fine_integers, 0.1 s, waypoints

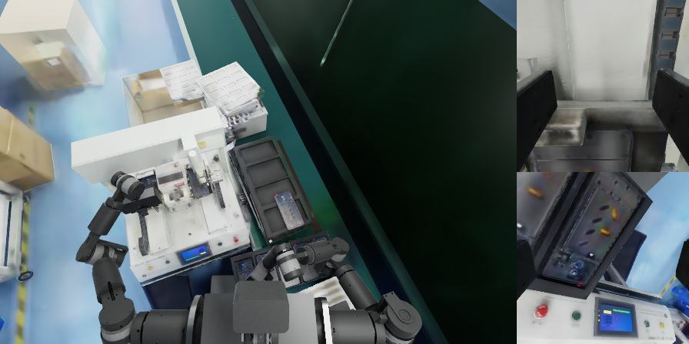R 162 11 167, -18 28 -94, -74 60 32, 86. L 439 494 150, -6 -1 -100, -33 94 1, 57. Camera 60 12 1284, 46 -1 -89, 0 -100 1
16158,1070,16666,12885,-27690,-5248,8600,43908,49448,15017,5224,-30358,7,5710

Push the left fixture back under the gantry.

16153,1072,16666,12859,-27666,-5245,8600,42431,47191,17331,5276,-30348,-12,5715
